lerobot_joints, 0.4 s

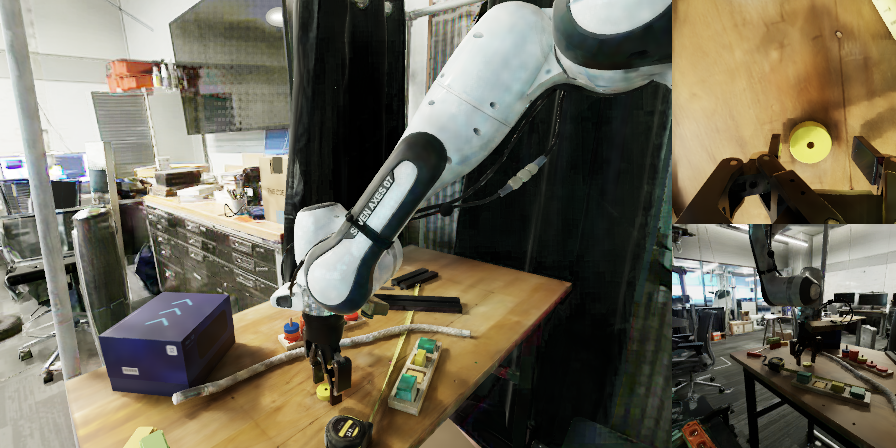R joints -11 19 21 -130 -9 146 -60, 527 105 15, -1 1 -100, -97 23 1, 59. Camera 93 461 471, 71 -65 -25, -68 -73 -5
{"j1.pos": -10.7, "j2.pos": 18.5, "j3.pos": 21.1, "j4.pos": -129.6, "j5.pos": -8.6, "j6.pos": 145.8, "j7.pos": -60.0, "grip.pos": 74}

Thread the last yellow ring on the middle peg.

{"j1.pos": -10.1, "j2.pos": 19.0, "j3.pos": 20.4, "j4.pos": -128.9, "j5.pos": -9.4, "j6.pos": 145.7, "j7.pos": -59.1, "grip.pos": 74}
